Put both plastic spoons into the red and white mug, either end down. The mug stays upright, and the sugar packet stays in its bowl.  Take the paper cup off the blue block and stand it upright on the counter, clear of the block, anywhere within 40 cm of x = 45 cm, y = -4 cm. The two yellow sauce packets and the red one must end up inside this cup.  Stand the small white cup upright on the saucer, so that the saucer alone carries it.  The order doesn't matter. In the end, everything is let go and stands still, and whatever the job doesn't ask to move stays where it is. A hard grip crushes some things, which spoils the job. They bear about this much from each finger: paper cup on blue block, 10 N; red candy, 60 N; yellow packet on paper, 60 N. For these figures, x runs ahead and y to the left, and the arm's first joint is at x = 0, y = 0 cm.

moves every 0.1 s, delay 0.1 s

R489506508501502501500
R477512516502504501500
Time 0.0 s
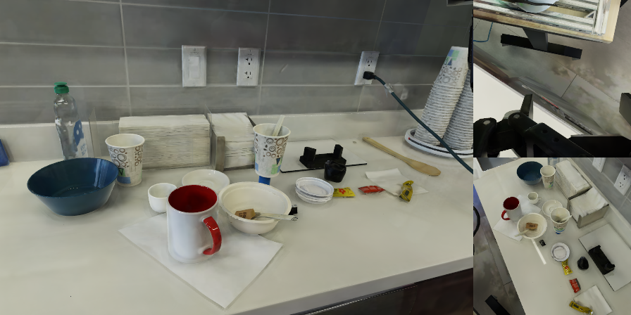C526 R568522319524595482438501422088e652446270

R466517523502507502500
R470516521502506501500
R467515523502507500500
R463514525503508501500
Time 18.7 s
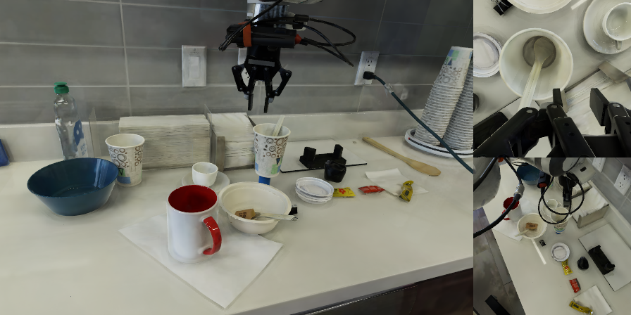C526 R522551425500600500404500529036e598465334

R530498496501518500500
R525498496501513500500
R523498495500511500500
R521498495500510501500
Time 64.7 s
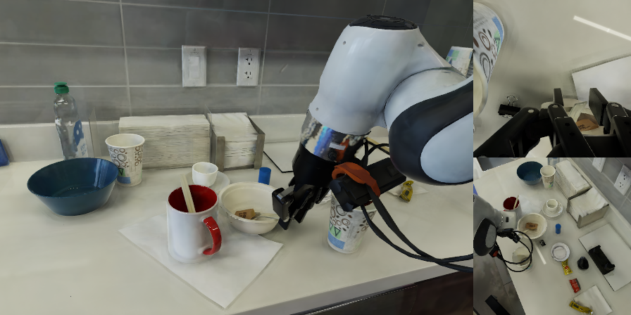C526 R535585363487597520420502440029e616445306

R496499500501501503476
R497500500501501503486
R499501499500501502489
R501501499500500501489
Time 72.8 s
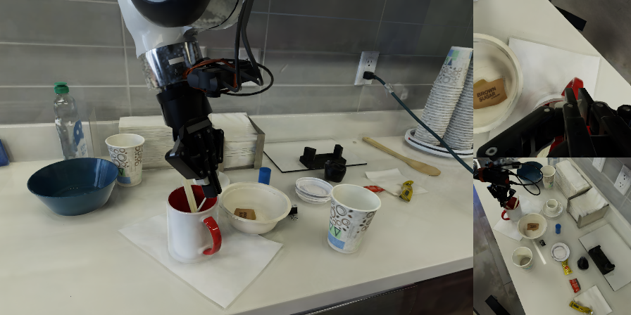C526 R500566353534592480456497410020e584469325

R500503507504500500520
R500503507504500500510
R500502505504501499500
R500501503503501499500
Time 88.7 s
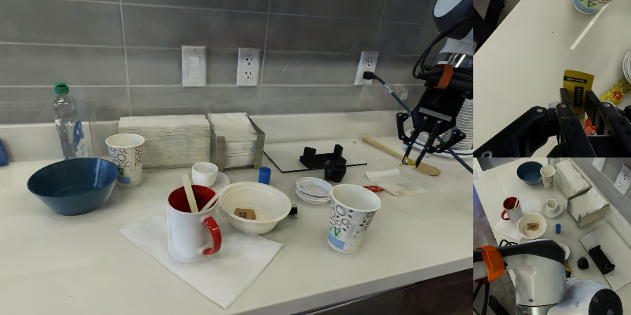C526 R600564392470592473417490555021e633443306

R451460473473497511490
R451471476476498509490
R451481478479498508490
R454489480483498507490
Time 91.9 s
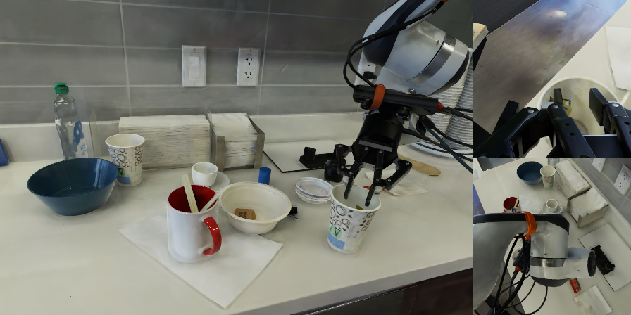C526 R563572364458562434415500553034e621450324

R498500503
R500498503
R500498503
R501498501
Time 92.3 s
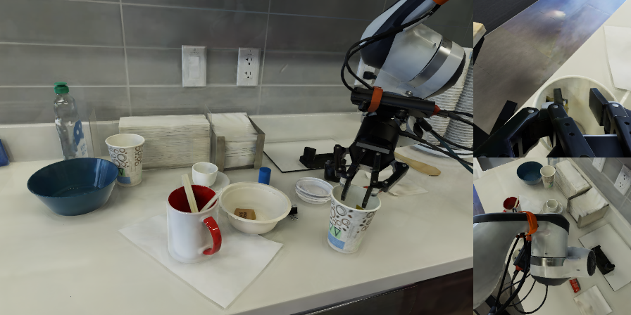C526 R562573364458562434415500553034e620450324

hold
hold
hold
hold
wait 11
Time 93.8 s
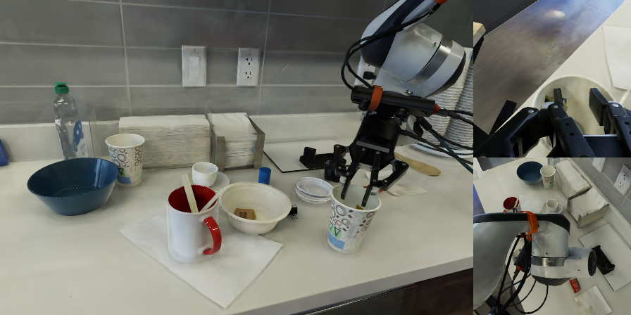C526 R562573365458562434415500553034e620450324

hold
R504489506500500499520
R507478511500500499520
R513478521504505493518
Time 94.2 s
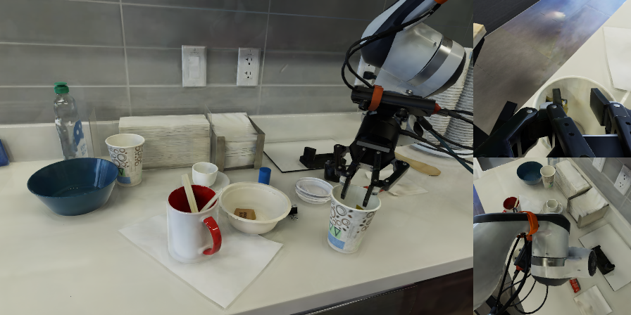C526 R563572365458561433415500553041e621450324

R517481529509510488508
R519487532512513484500
R519492534514515482500
R519497533515516481500
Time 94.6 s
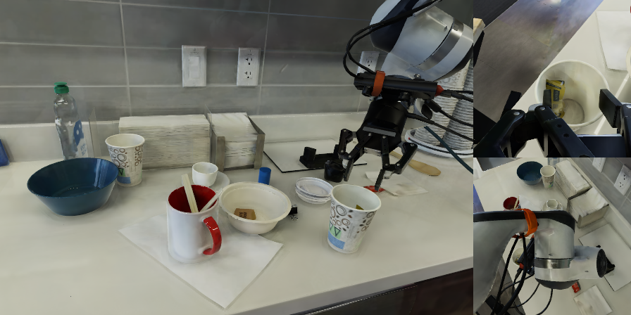C526 R568568373460569440420506560054e623449321

R520500531516516481500
R520501530516516481500
R519501530516516481500
R519500530516516481500
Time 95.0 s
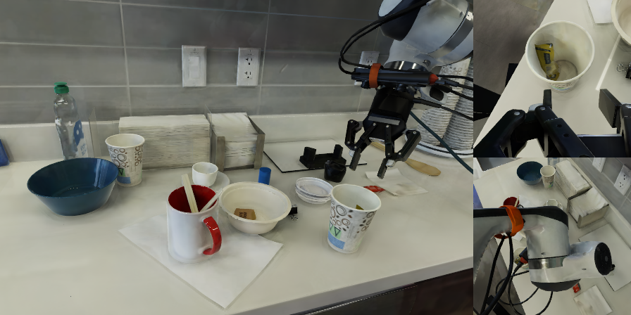C526 R574568383467583455432512573053e625446316

R518500531516516481500
R519503533516516481500
R520507534516516481500
R520513536516515482500
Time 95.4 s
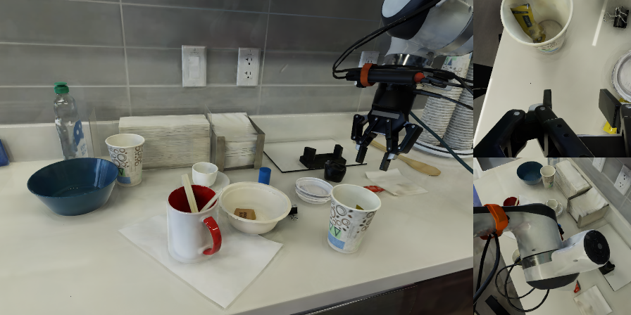C526 R581569393479593471447514584053e626445313

R520518537515514484500
R514517530512511488500
R514522531511510489500
R514527534511510488500
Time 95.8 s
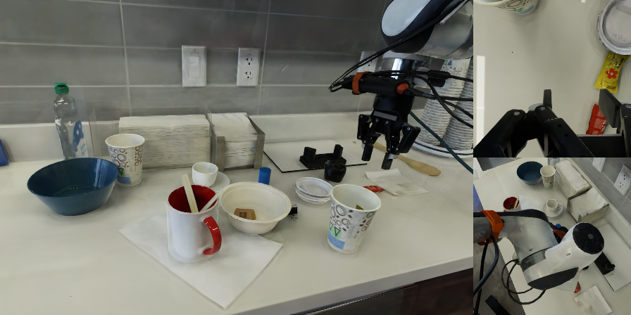C526 R589573403493599486463511592053e625446315

R514528535511509488500
R514531538511509488500
R511529538510509489500
R509526537510508490500
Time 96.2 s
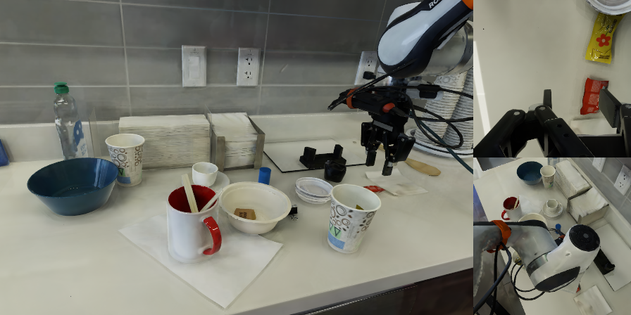C526 R596581411505600494474507596053e623448320

R505521533509506492500
R501520527507504494500
R498518521506502496500
R496516517505501498500
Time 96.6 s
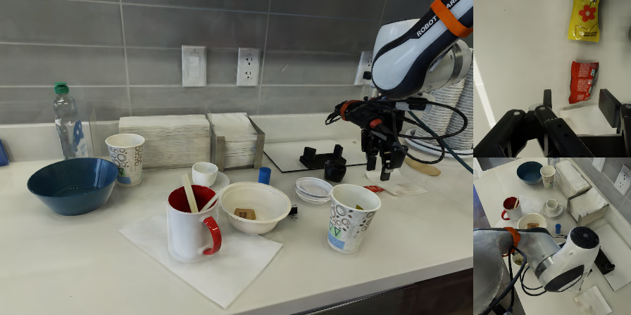C526 R599587416513599498481504598053e619451326

R495514515504500498500
R495512514504500499500
R494511513504500499500
R494511513504500499500
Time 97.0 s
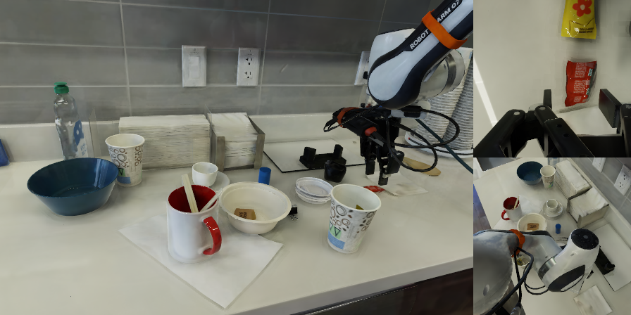C526 R600591418514599499483504598053e618453329

R494511512504499499500
R494509512504499499500
R493506511504499499500
R493504510504499500500
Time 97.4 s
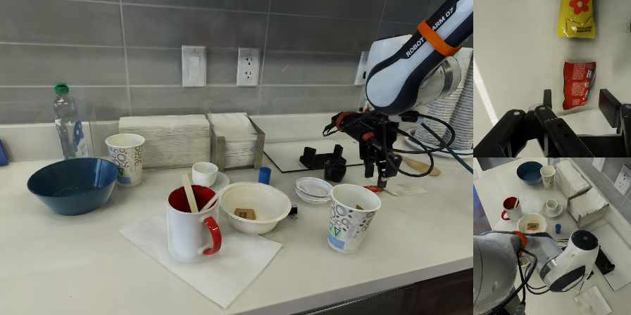C526 R601593419516599499484503599053e617454330

R492502509504498500500
R492501509503498500500
R492501508503498500500
R493501506
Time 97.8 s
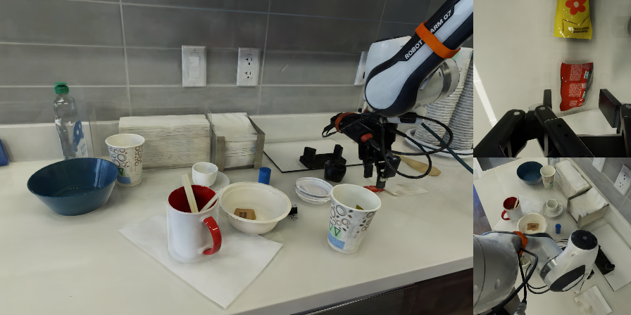C526 R600594420516599501483502599053e616455331

R496502504
R499501503
hold
hold
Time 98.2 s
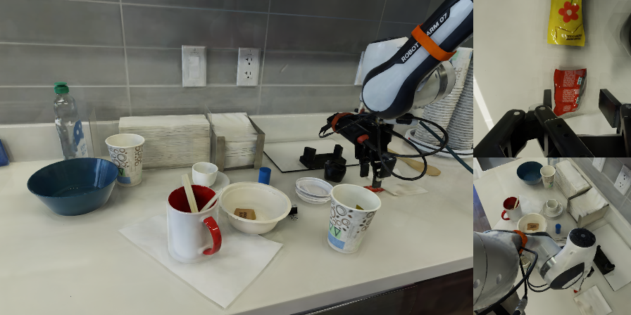C526 R599594421516599503482500598053e615455331

hold
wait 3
R500505499500499500500
R500513499500498501500
R500514499
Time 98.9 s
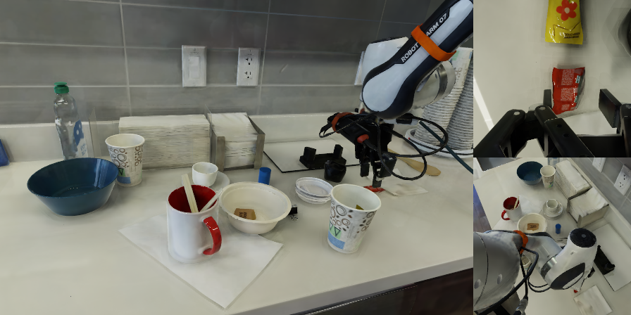C526 R599594422516599503482500598053e615456332

R501518498
R501519498499498501500
R501515498
R501513498
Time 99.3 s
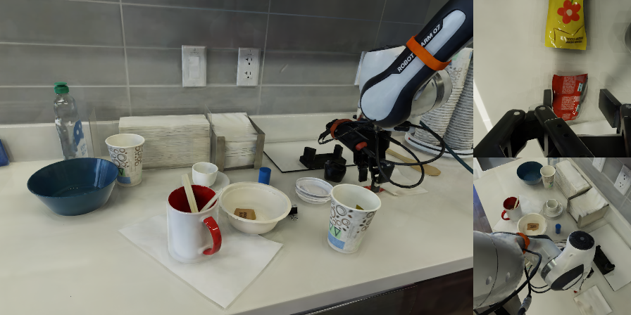C526 R599599422516599503482500598053e614457334

R501511499
R501509499
R501508498
R501509497
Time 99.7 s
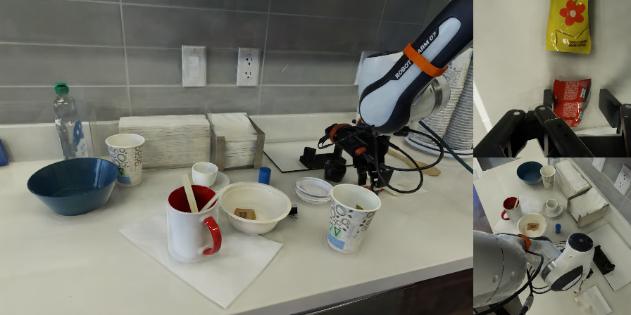C526 R599601422516599503481500598053e613459335

R501510497
R501510496
R501510496
R501509496499498501495
R502508496499498501495
R501506495499498501490
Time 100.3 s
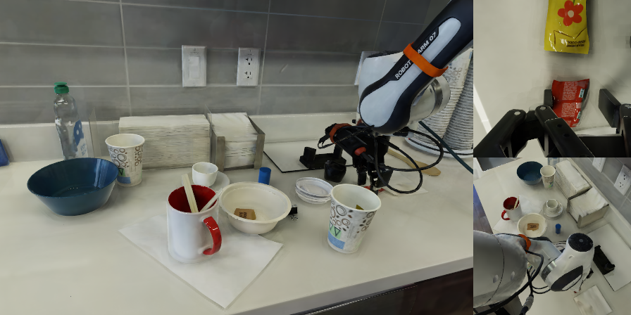C526 R599601422516599504481499598049e613459335

R502507495499499501494
R502507495499499501489
R501504494499499501494
R501503494499499501489
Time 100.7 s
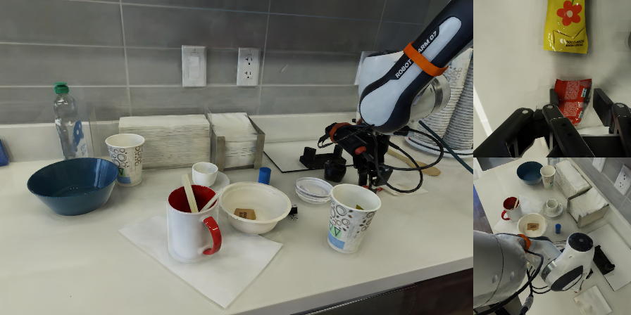C526 R599600422516599504481499598037e613458335

R502504494499499501495
R502504494499499501490
R502504493499499500494
R502504493499499500494
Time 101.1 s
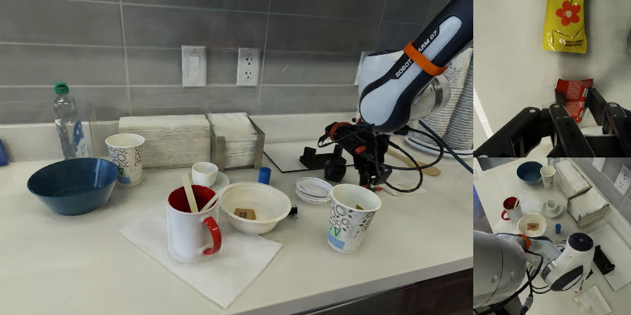C526 R599600422516599504481499598031e613458335

R502506493499499500495
R502506493
R502505493
R500500500500500500490
hold
R500499500
hold
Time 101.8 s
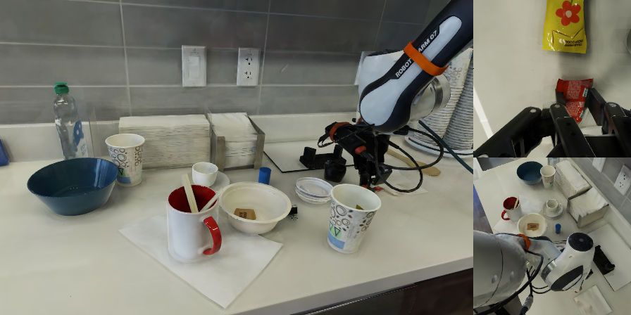C526 R599600422516599504481499598031e613458334

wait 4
R496483498
R492468497
R486455489498497504490
R483446480495495508490
R480444468492492514490
R477447457489489519490
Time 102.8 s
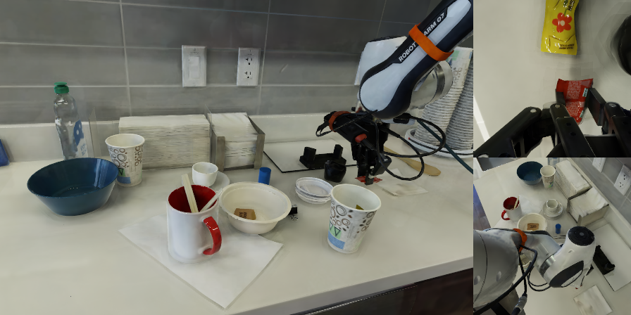C526 R594590421511599503477499597030e616454329

R477450450488487522490
R477451447487486523490
R477452447487486523490
R475452447488485523490
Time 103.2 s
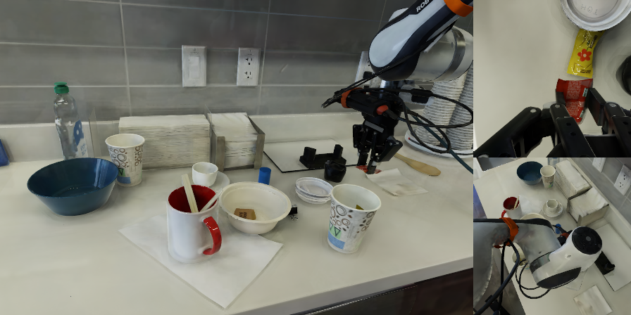C526 R588580411493600494467504594030e622448321

R474452448488485523490
R473452449489485524490
R473457450489487523490
R474462450490488521490
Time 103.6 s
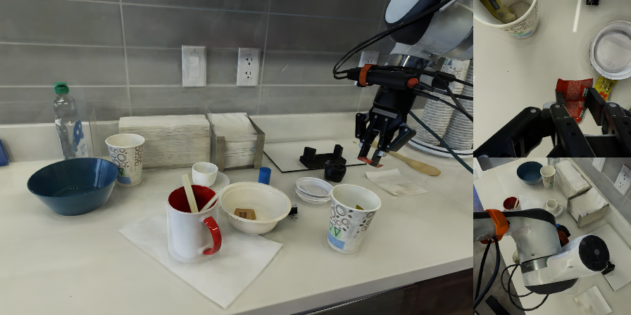C526 R581568398474594480453506588030e627445312

R478470458492490517490
R477477457494491515490
R475482455494493513490
R473485452494493513490
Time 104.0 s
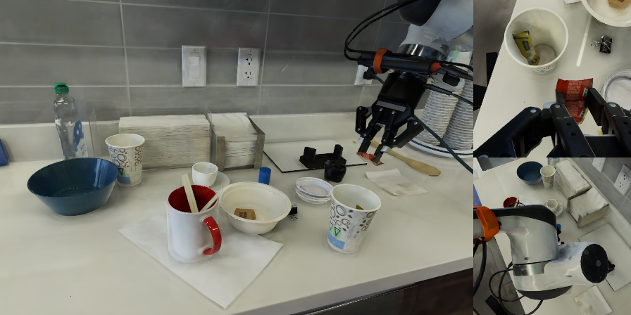C526 R575562388463588470444504583030e629443308

R471487449494493512490
R471489448495493513490
R472490450495494512490
R478500460496496510490
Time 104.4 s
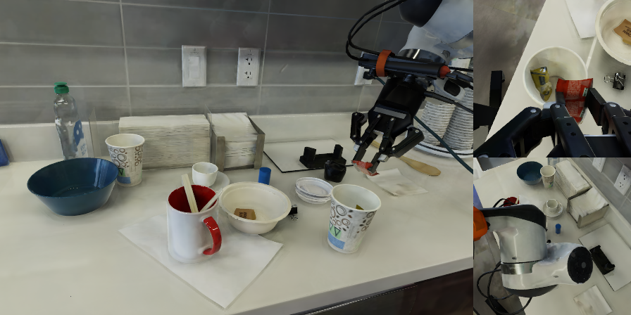C526 R567562374456581462438502578030e630443304

R485507471498498507490
R490510481499499505490
R493512490500500504490
R493512496501500503490
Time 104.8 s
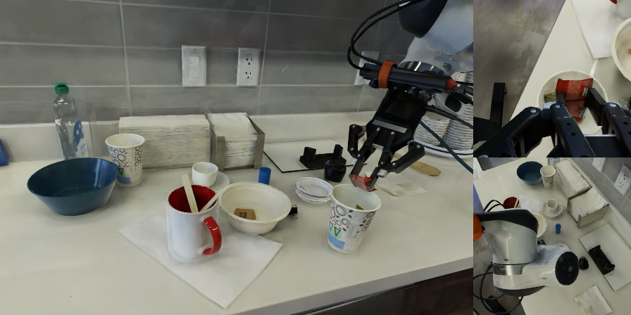C526 R565565367454579459436502577030e630442303

R492512499
R492511500
R491508500
R491507501
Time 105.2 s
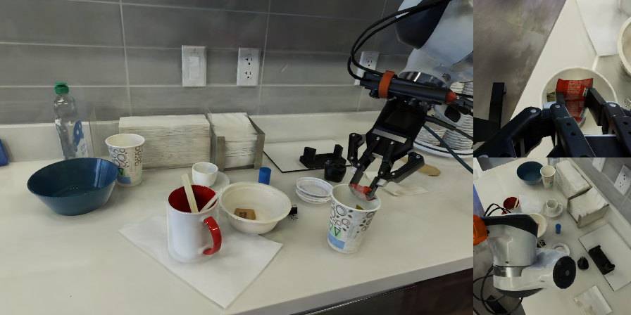C526 R565569366453578459436501576030e629443305

R491507501
R492507501
R492506500
R492503500500501502514
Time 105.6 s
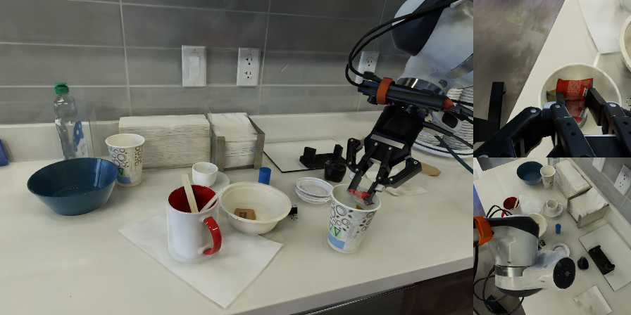C526 R565572366453578459435501576030e628443306

R491500500500501502513
R491498501501500502513
R491498501501500502505
R491498501
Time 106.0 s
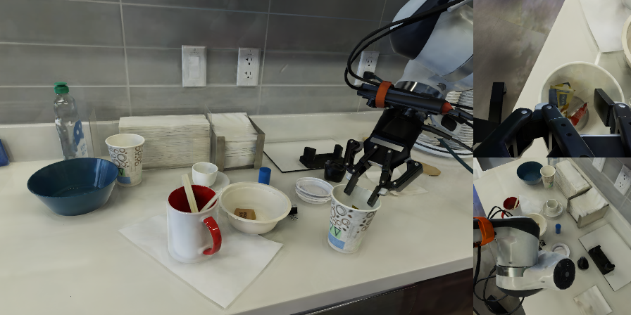C526 R565573366453578459436502576043e628443307

R493498501
R495498501
R498499502
R499499502
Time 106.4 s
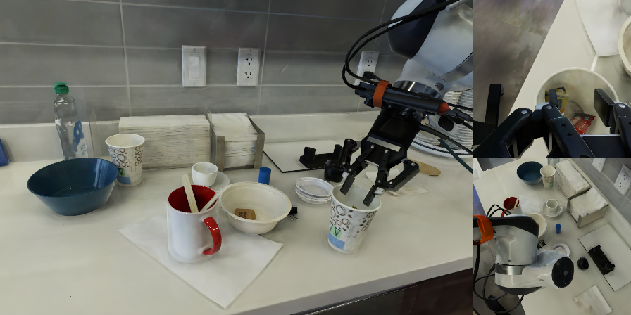C526 R563572366452578460436500576043e627443307

hold
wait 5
R504488504
R508476508
R511477517503506494500
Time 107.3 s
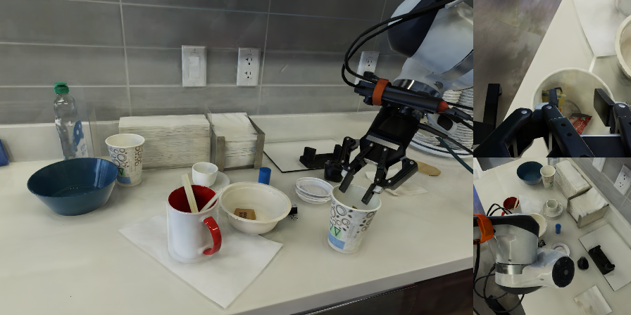C526 R562571368452578461436499577043e628443307

R515480522506510487500
R517486526508514482500
R515492529510516480500
R513495529511517479500
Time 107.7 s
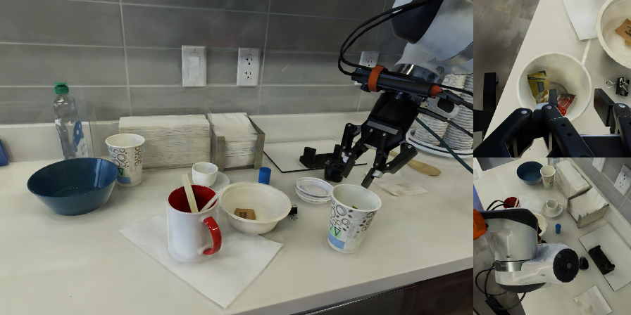C526 R566568377458586471444501583043e629443304

R513498530512517479500
R513500531512518479500
R513500533512518479500
R514505536512518479500
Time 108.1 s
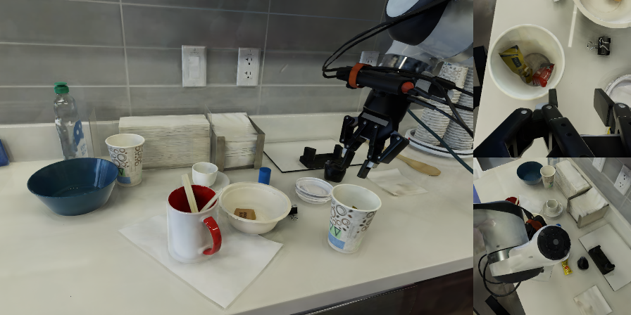C526 R568568385472595486457501590043e628443303

R514511540512518479500
R514521542511517480500
R513529543510516482500
R511530538508513485500
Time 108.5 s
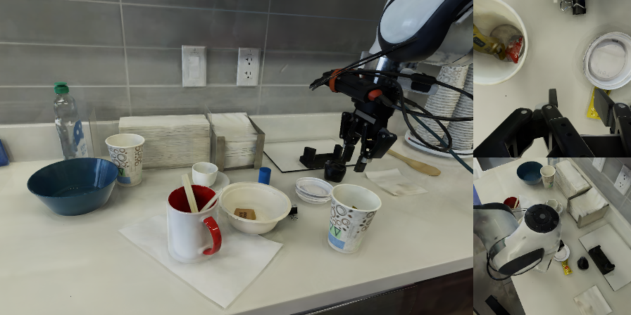C526 R572572397493600502474496596043e625444308

R510532539507513486500
R509531538507512487500
R509528537507511488500
R508523532506509490500
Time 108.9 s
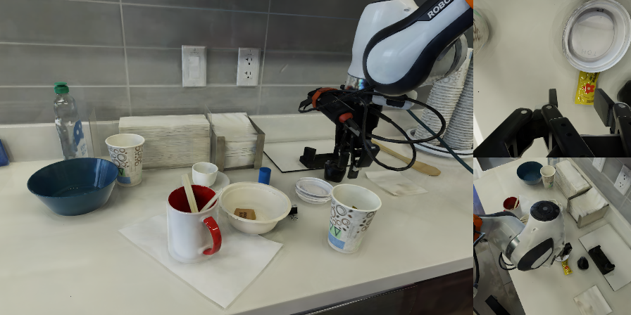C526 R574580405505600508483493598043e621447316

R507521525505507493500
R505518519504505495500
R504516514504503496500
R504514511503503496500
